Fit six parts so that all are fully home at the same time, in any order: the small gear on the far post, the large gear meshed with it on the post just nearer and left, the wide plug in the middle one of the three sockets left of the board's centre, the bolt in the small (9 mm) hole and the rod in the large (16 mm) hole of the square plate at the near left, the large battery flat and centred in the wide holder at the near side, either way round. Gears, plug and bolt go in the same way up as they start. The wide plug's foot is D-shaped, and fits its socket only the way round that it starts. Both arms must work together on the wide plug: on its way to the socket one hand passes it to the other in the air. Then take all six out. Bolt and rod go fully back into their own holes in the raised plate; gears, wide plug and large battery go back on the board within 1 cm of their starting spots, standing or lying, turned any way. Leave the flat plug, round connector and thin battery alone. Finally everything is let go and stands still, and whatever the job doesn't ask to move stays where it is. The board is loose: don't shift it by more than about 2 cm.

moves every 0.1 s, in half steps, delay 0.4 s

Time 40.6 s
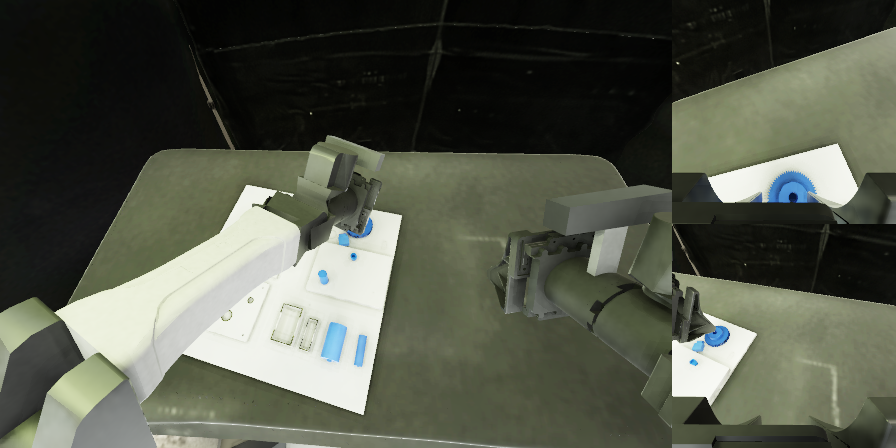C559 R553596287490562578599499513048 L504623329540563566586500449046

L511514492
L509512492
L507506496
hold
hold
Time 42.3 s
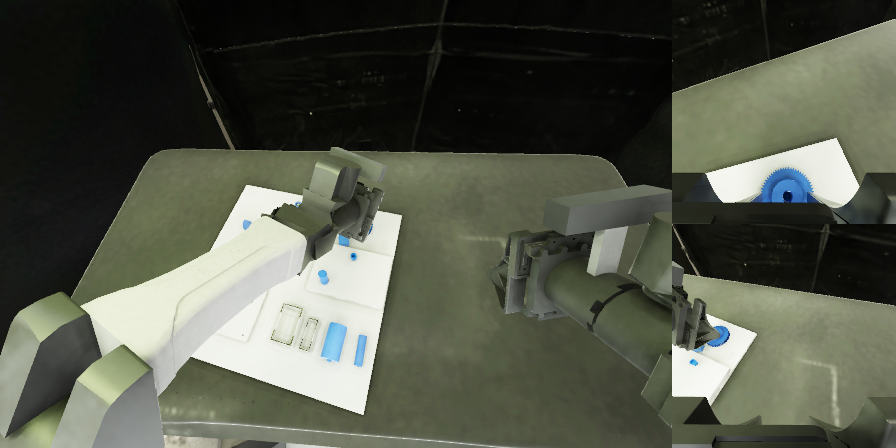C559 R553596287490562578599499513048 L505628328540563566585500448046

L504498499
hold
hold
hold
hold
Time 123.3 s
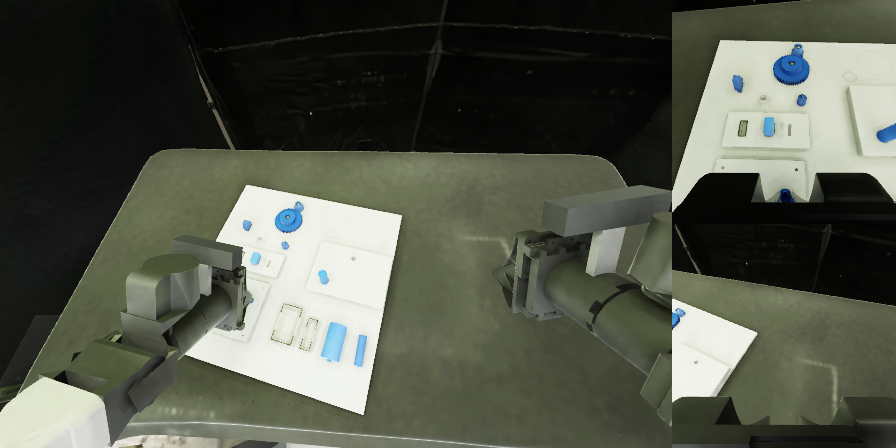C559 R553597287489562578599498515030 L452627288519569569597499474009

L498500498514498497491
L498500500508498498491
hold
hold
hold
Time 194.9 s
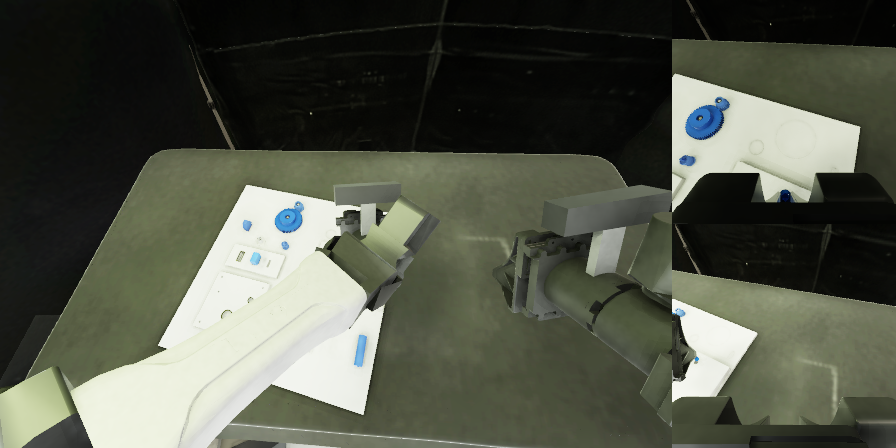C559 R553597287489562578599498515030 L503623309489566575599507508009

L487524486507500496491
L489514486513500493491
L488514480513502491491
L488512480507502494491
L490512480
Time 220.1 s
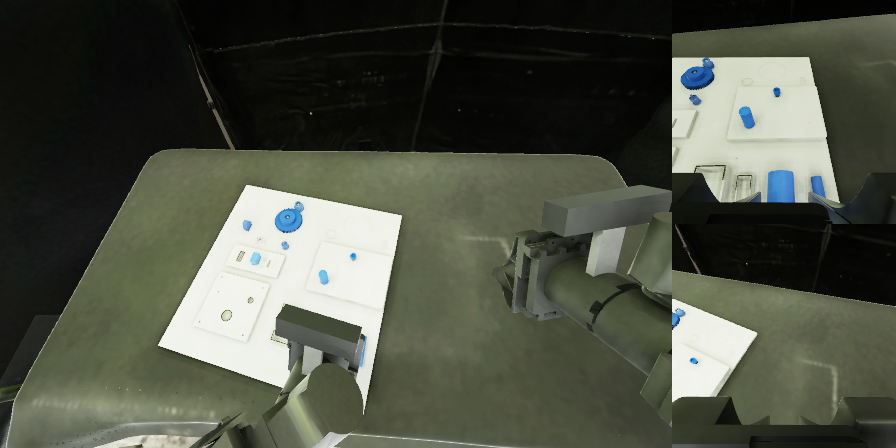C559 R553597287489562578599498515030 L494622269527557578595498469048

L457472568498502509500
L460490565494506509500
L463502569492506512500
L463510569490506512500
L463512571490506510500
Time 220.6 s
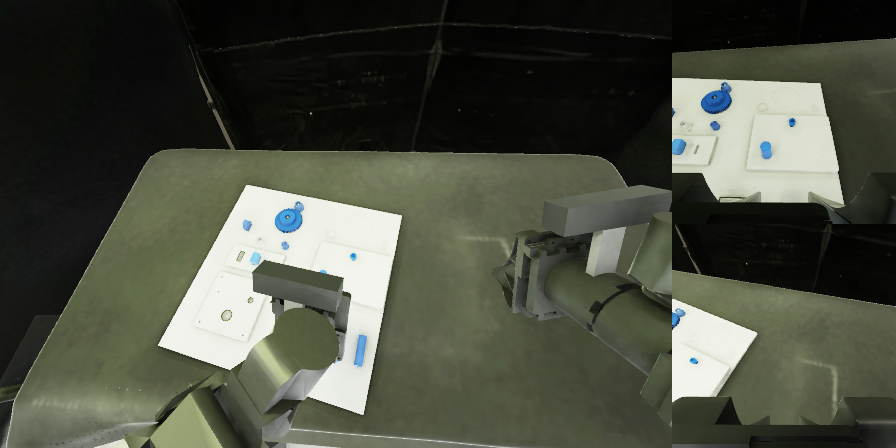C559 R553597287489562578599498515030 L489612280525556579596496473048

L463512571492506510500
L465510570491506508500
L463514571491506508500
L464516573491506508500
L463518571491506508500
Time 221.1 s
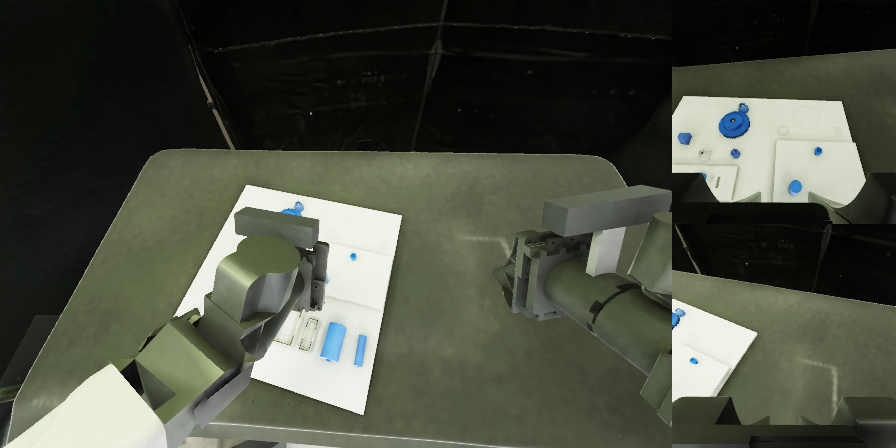C559 R553597287489562578599498515030 L482610295523557579596497474048

L463524571491504508500
L462526571491504508500
L463528567491504508500
L461536567491504506500
L459542568491504506500
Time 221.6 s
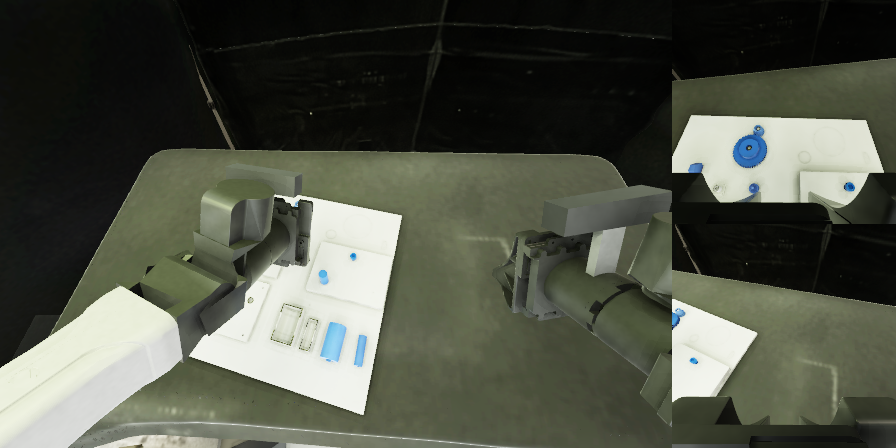C559 R553597287489562578599498515030 L476610312523558578596498474048

L462546565491502506500
L469556547491502506500
L479560527491502506500
L485560515493504506500
L487550517496502503500
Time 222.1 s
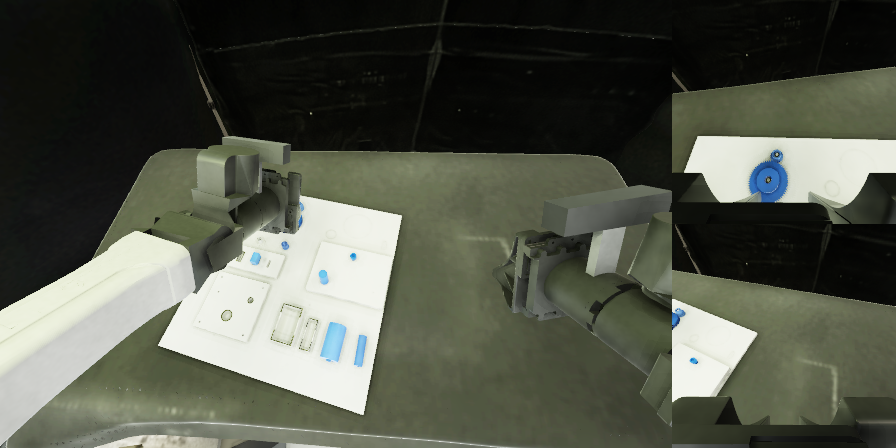C559 R553597287489562578599498515030 L470613327522560577596498473048

L486538521
L486532521
L486530519
L487530515
L488536511
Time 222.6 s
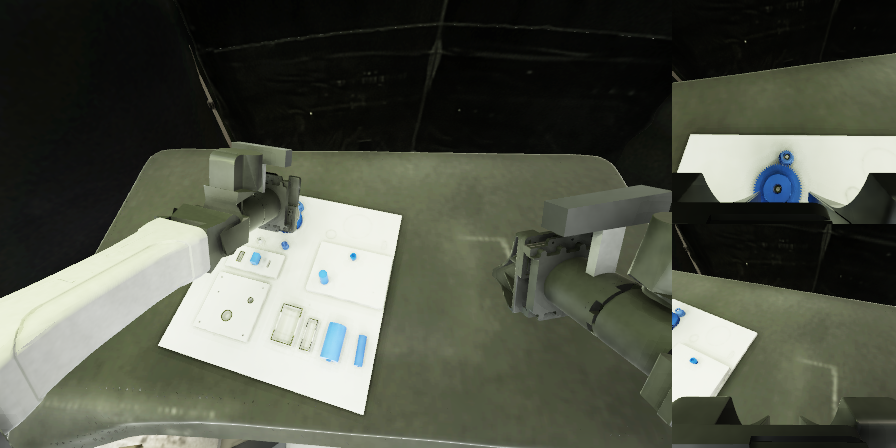C559 R553597287489562578599498515030 L468622331522564573596498472048

L485540507
L484544503
L484544499
L483540497495500505500
L483538497495500505500
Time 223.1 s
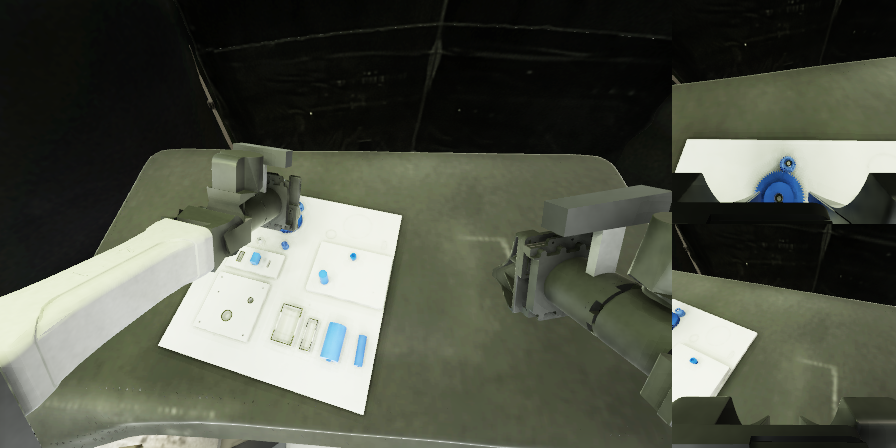C559 R553597287489562578599498515030 L469624333523562575596498472048

L483536497497500505500
L483534497
L485532497
L489522498
L496506501
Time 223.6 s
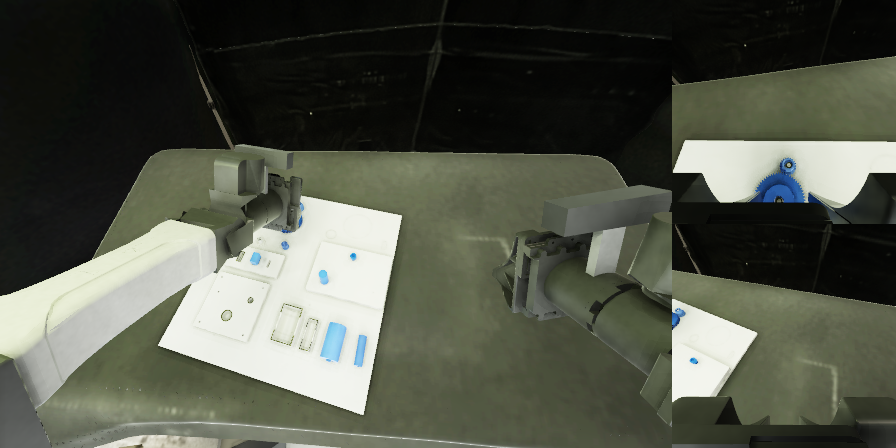C559 R553597287489562578599498515030 L469625333523562575596498472048

L500496502
L500494502
L500496502
L500496500
hold
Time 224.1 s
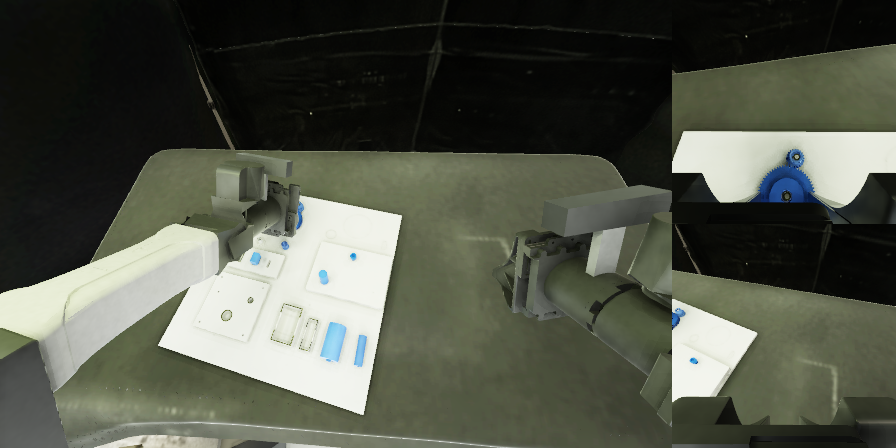C559 R553597287489562578599498515030 L466630333522564574596500472048

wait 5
L500498498500500500460
L500498498498500500460
L500498500500498500466
L498498498498498500471
L498498498500498500471
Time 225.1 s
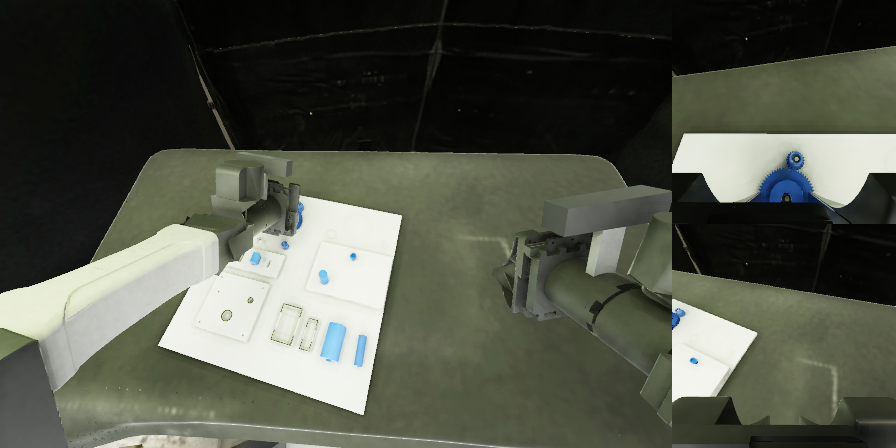C559 R553597287489562578599498515030 L467630333522563574596500472041

L498498498498498500471
L498458498
L498420498
L498406498
L500398498
L527410494504504499490
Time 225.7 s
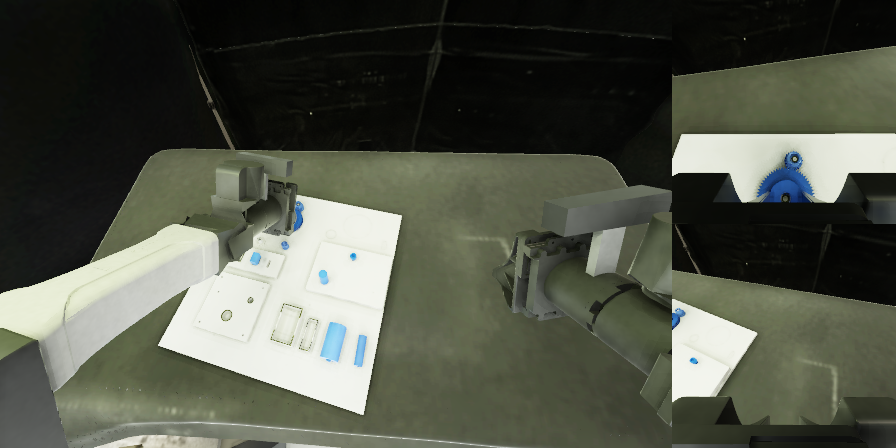C559 R553597287489562578599498515030 L467630333523563574596499471030

L557428490504508499490
L567446488502510500490
L588458482502514500490
L599462484504516499490
L600468488504516499490
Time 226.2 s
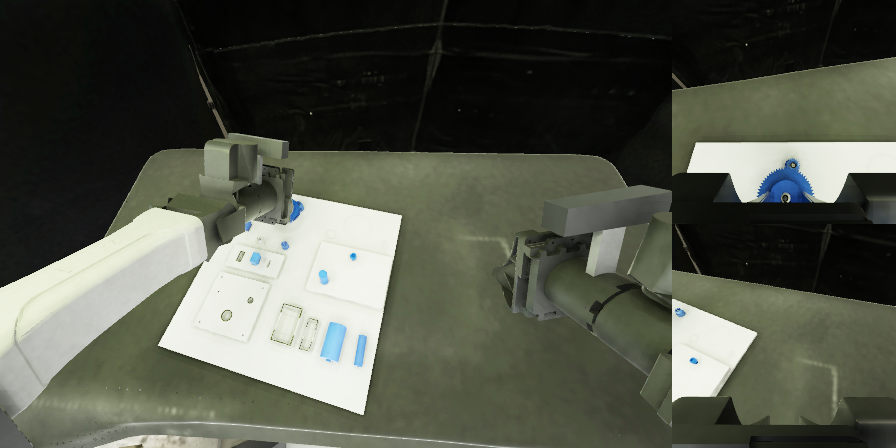C559 R553597287489562578599498515030 L467620333523564573596499471030

L598480490502516500490
L598494492500516500490
L596514490496518501490
L591540487495516503490
L585550487495516503490
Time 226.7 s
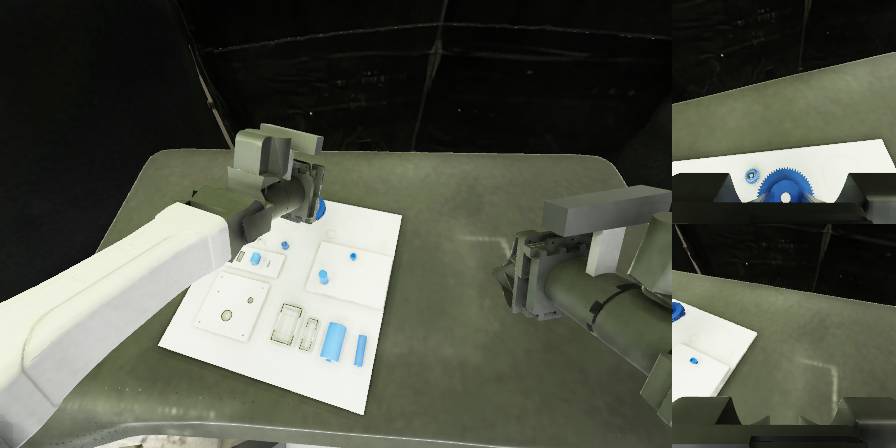C559 R553597287489562578599498515030 L483614330531562572592500460029

L577550488496514503490
L563532497500510500490
L546524505504506497490
L533516514507504496490
L528516517507502494490
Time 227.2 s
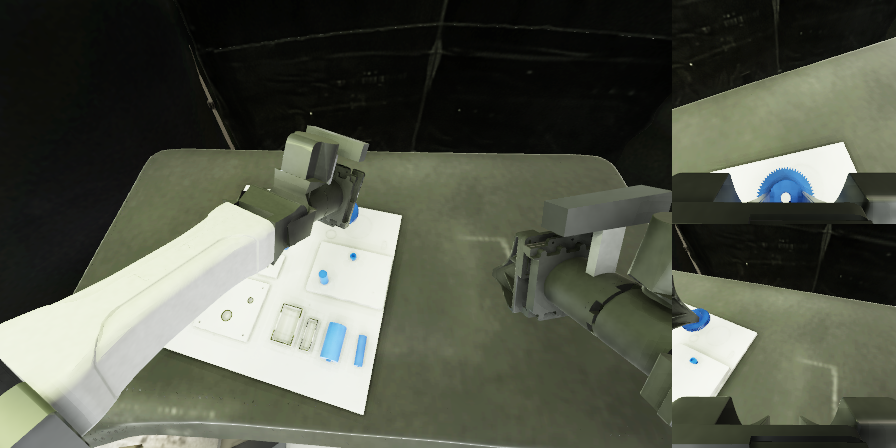C559 R553597287489562578599498515030 L499617328539563567587499451029

L526522515507502496490
L522526510505502497490
L522530508
L519532504
L518538500
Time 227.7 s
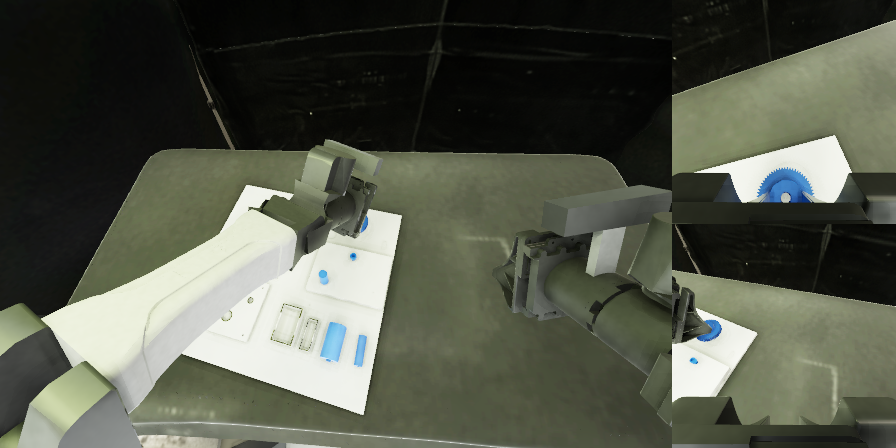C559 R553597287489562578599498515030 L503623327540565565585499448029

L516542499
L516536499
L516528501
L516522501
L516518501
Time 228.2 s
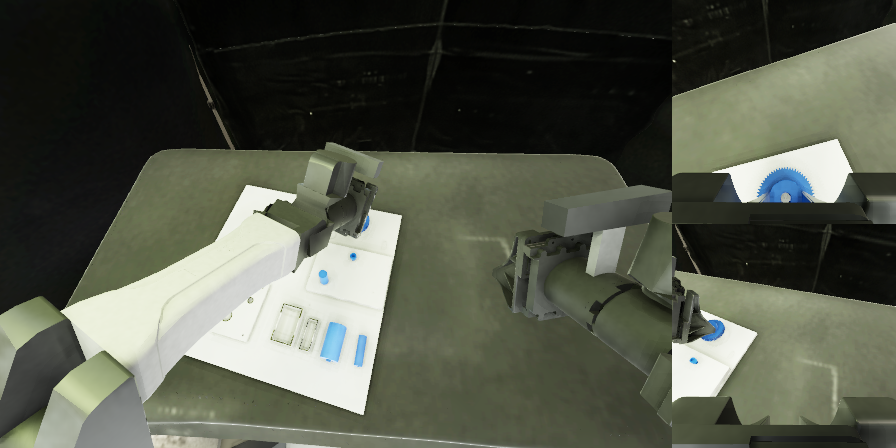C559 R553597287489562578599498515030 L504625328540563566585499448029

L516520499
L516520499
L514520497
L511514496
L507506496
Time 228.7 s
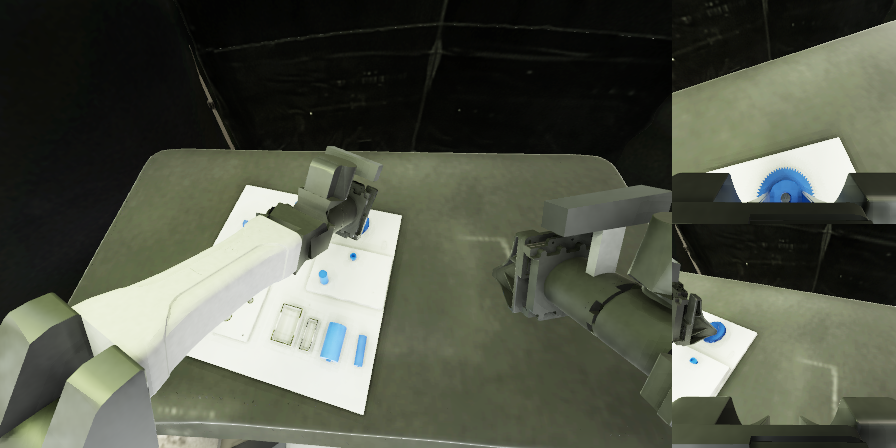C559 R553597287489562578599498515030 L504627329541563566585500448029

L502498500
L500498500
hold
hold
hold
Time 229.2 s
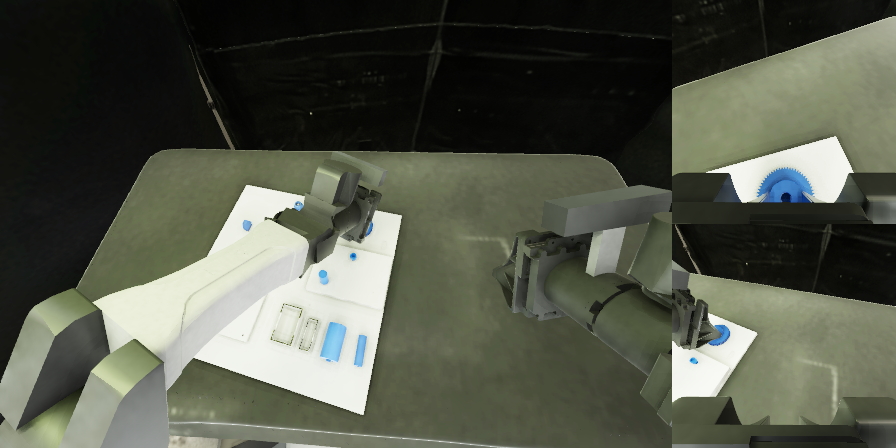C559 R553597287489562578599498515030 L506629328541563566585500447029

L498498500500500500517
L498498500500500500517
L498498500500500500516
hold
hold
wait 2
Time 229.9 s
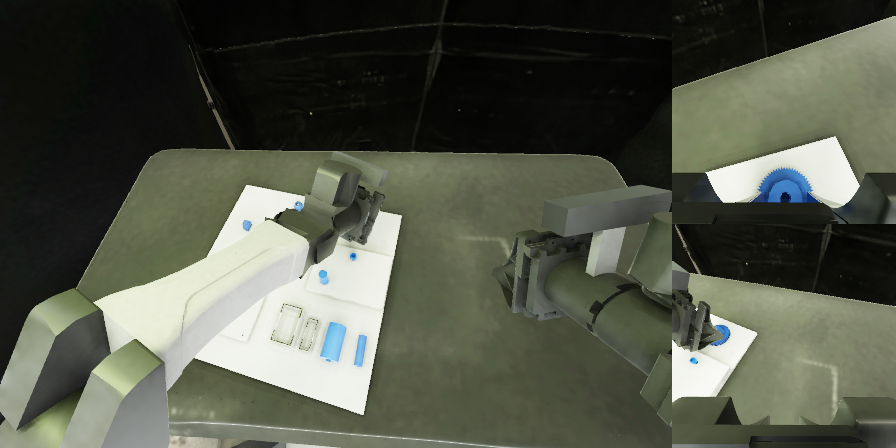C559 R553597287489562578599498515030 L506629328541563566585500447046

L498462500
L498426498
L498412498
L500398500
L472404512504496497500
L443414520504492497500
L435424522504490497500
L417436531504486497500
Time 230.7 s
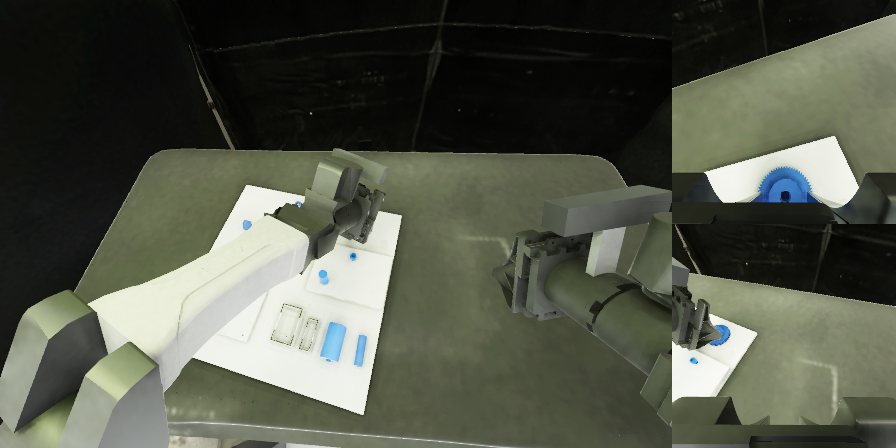C559 R553597287489562578599498515030 L506627328541565565585500447046

L409444533504484499500
L412450530504484499500
L411460526504484499484
L411470524504482499484
L413476522502482500495
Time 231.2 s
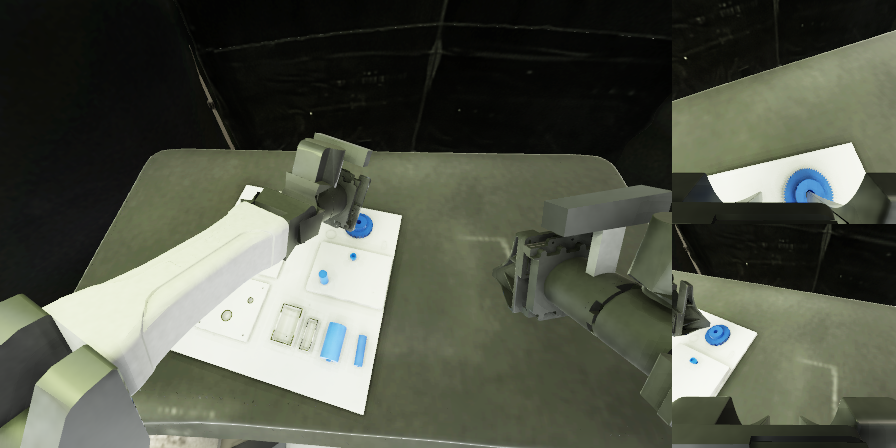C559 R553597287489562578599498515030 L497622332537564567588500453046

L423486522504484497505
L437488523505486497500
L451496518505490497500
L463496518507492496500
L469494519507492496500
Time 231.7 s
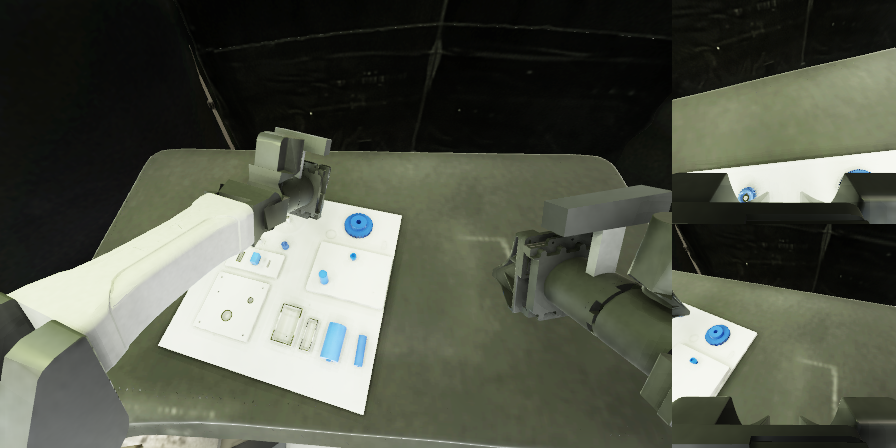C559 R553597287489562578599498515030 L481624338528565570593500463031

L479498515507494496500
L484500513506496499500
L488506511
L488510511
L487516509
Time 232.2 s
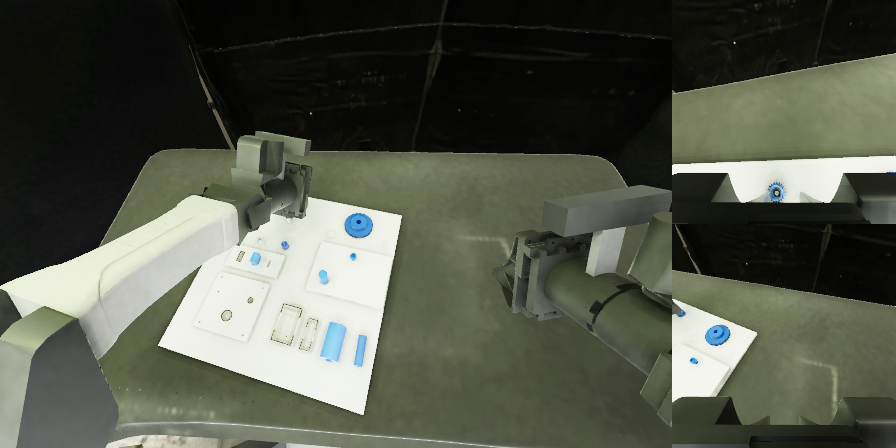C559 R553597287489562578599498515030 L474626340524565572595499468031

L487522507
L487520507
L487518507
L487514505
L487510505
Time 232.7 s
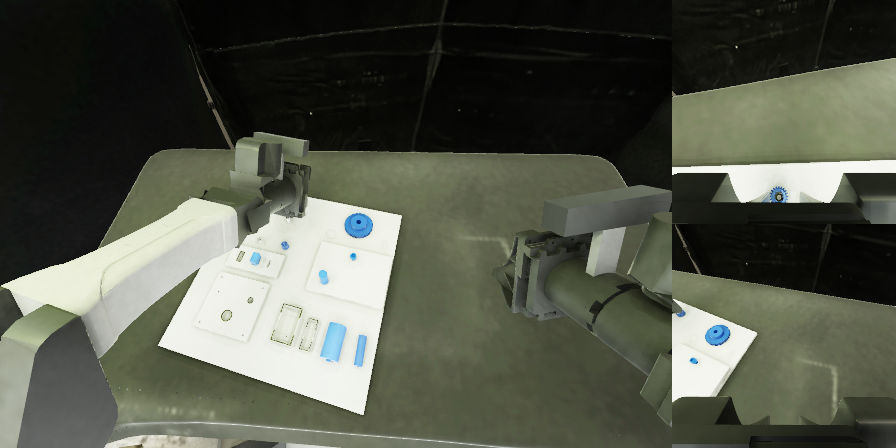C559 R553597287489562578599498515030 L474627341525563573595499469031

L487510505
L487510505
L487510505
L488508502
L494506501
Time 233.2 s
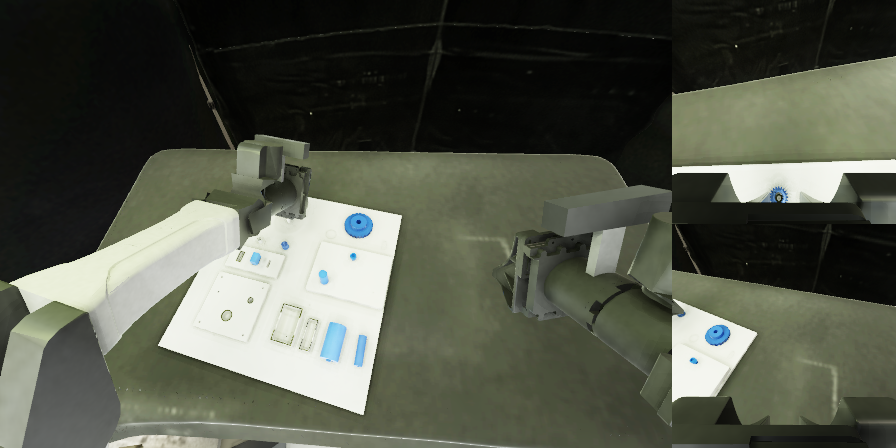C559 R553597287489562578599498515030 L474628341525563573595499469031

hold
hold
hold
L502498500500500500469
L502498500500500500469
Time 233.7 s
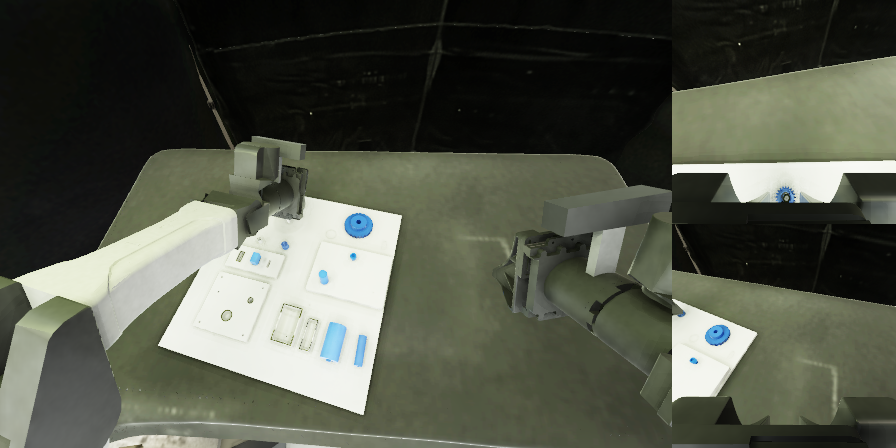C559 R553597287489562578599498515030 L472629341524564574595499470031

L502498500500500500484
L500498500500500500488
L500498500500500500488
L502498500500500500488
L500456498
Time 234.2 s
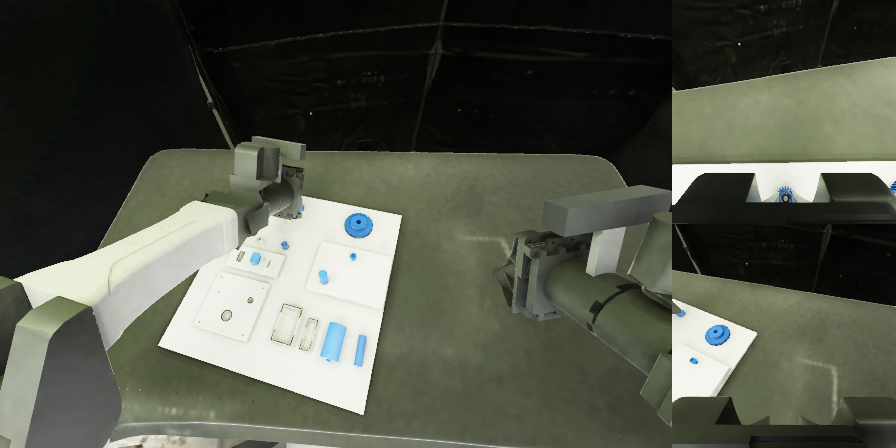C559 R553597287489562578599498515030 L472629342524563574595499470012

L500412498
L500396498
L500386498
L522400477504506499490
L544408456506510499490
L544418454506510499490
L561442438504514499490
L567468429500518500490
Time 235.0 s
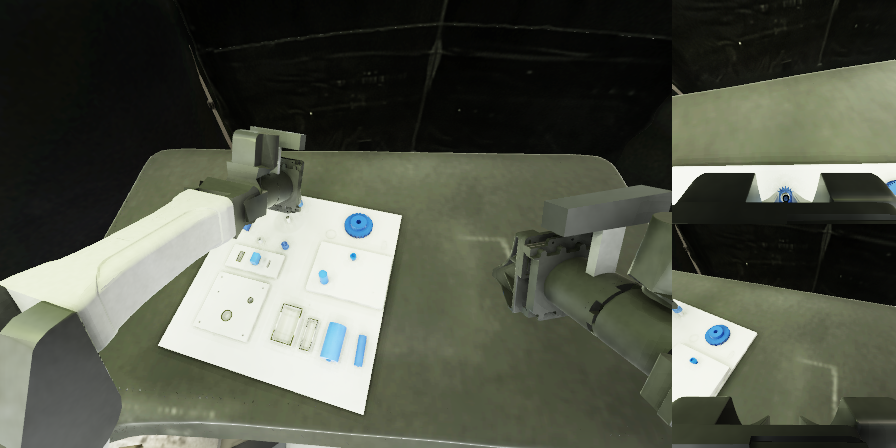C559 R553597287489562578599498515030 L472624342523566572595499470012

L561484428500518500490
L559492437502518498490
L553486452507516494490
L552476465513514493490
L547462478514512491490
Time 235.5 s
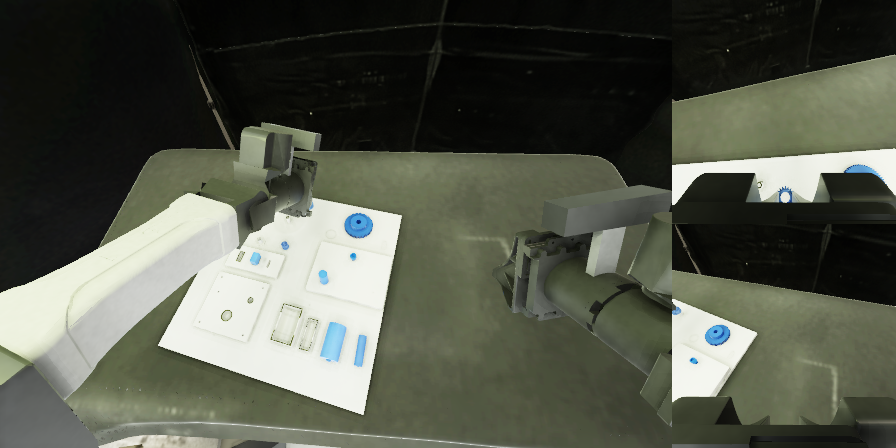C559 R553597287489562578599498515030 L480620334527566570593500464012

L537460492516510491490
L527460503516506491490
L521468502514506491490
L518474500511506492490
L518478496509506494490
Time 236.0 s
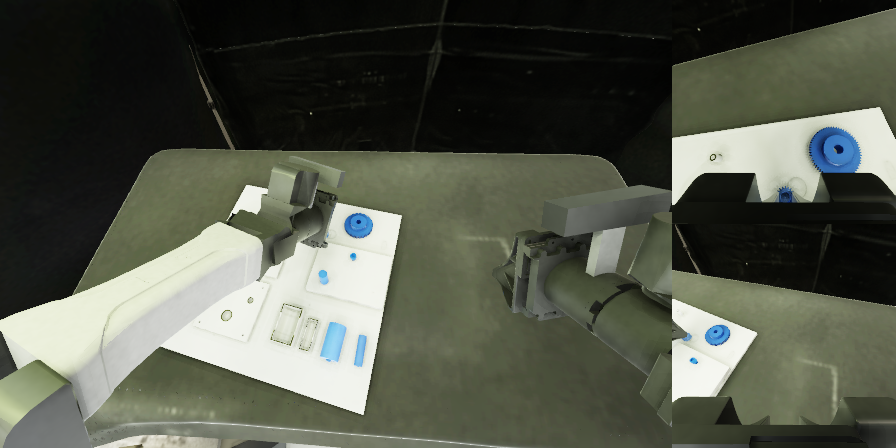C559 R553597287489562578599498515030 L487629324530570564590500457012

L515484493507506494490
L515490493505506495490
L514496489504506497490
L514498487500506498490
L511498485500506498490
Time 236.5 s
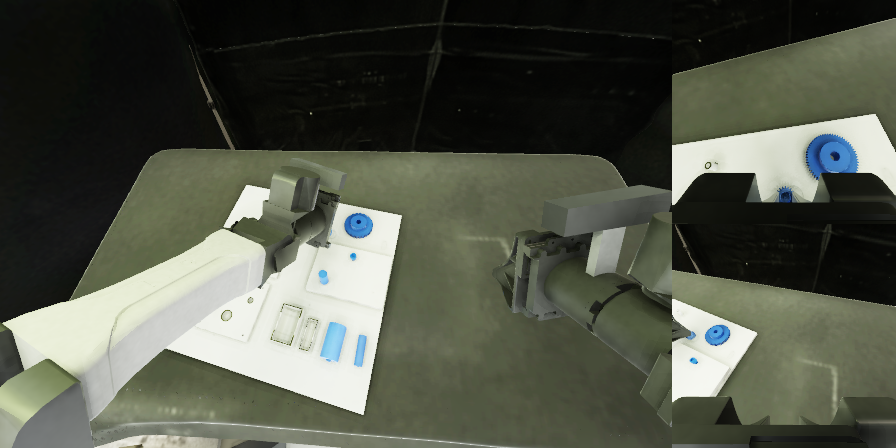C559 R553597287489562578599498515030 L489629325533565568590500457012

L511498485498506498490
L511498485498506498490
L511498483498506498490
L511498483498506498490
L511498483
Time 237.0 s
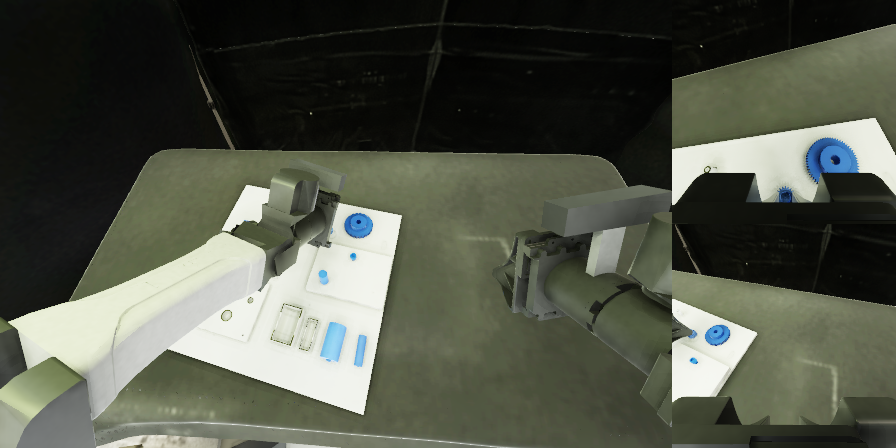C559 R553597287489562578599498515030 L489629326534563570590500457012

L509498484
L509498484496504501490
L507500486
L504500489
L498500492
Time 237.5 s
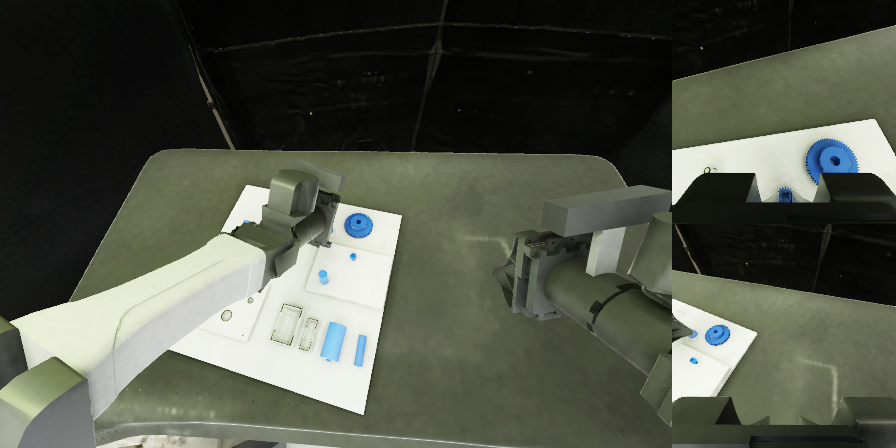C559 R553597287489562578599498515030 L489629326534562571590500456012

L497500495
L495500495
L495500497
L496498499
L496498501
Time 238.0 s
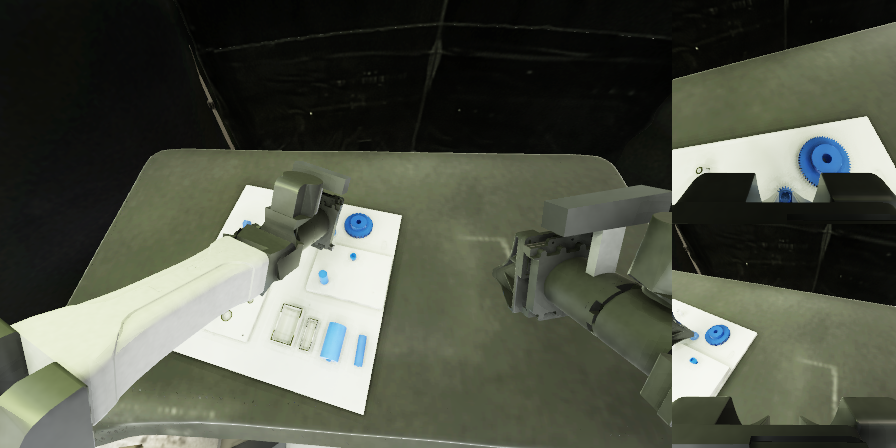C559 R553597287489562578599498515030 L491629325535562570589500455012

L496498503
L496498503
L496498503
L497498505
L497498505
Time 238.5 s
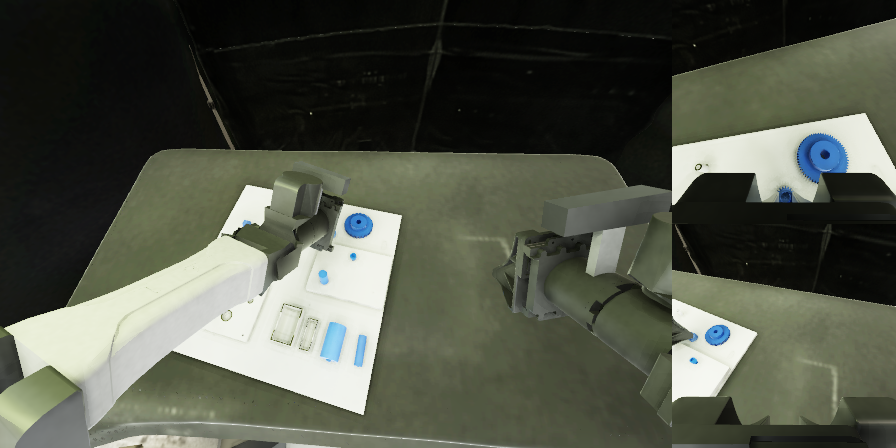C559 R553597287489562578599498515030 L491629324536564568589499454012

L497498505
L497498505500500500518
L498498502500500500518
L498498502500500500517
L504492509
L505488513507500496500
L507488513507500496500
L507458513507500496500
L506428511507500496500
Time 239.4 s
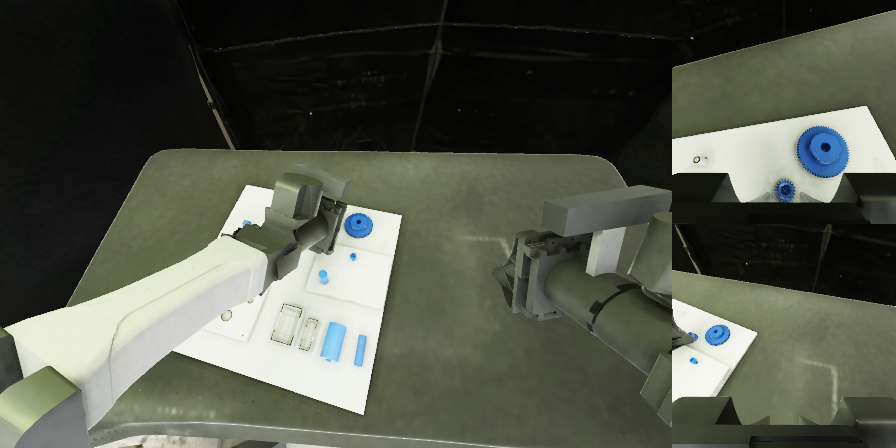C559 R553597287489562578599498515030 L490631322535566566589499454030

L504416511507500496500
L504410511507500496500
L478420501507496496500
L448440486506494499500
L440462478502494500500
L420482469500490500500
L414498467498488500500
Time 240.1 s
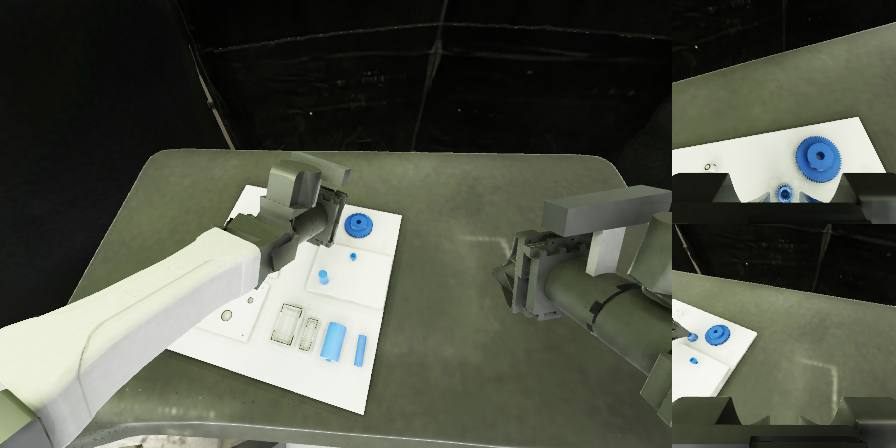C559 R553597287489562578599498515030 L491622323535564568589499454030

L415502462500490500500
L417496466504490499500
L419488474509488496500
L424482479513488495500
L423488483515490495500
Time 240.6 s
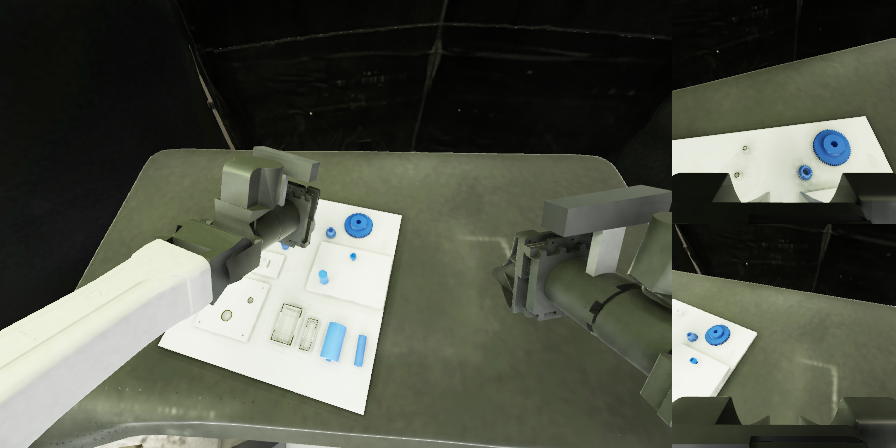C559 R553597287489562578599498515030 L478616318532563571592500460030

L423494485515490495500
L425500485516492497500
L448518494514494497500
L474526503514498497500
L492530512512502498500
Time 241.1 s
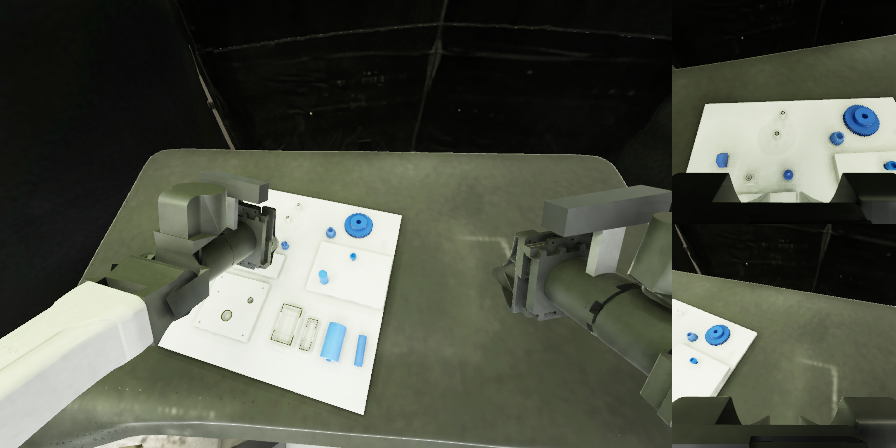C559 R553597287489562578599498515030 L461617310525563573595499468030

L497530513512502498500
L493530516510500498500
L493534514506500499500
L494536511
L496534509
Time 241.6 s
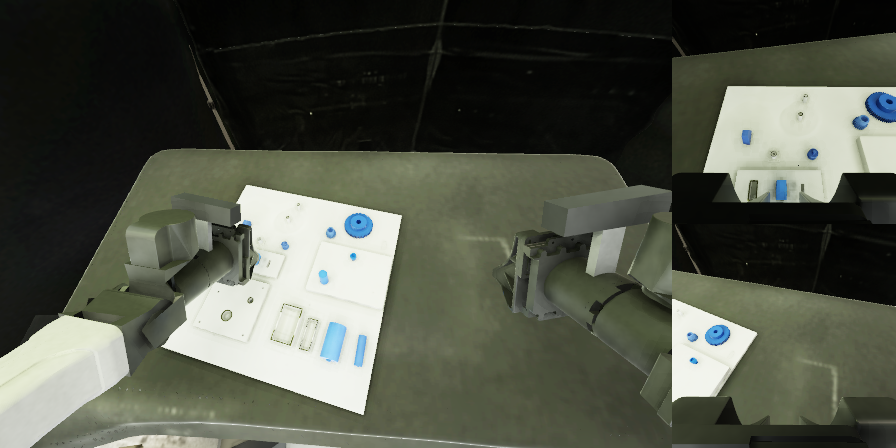C559 R553597287489562578599498515030 L453621307523561576596499472030

L495534507
L495536507
L495536505
L495530505
L495524505
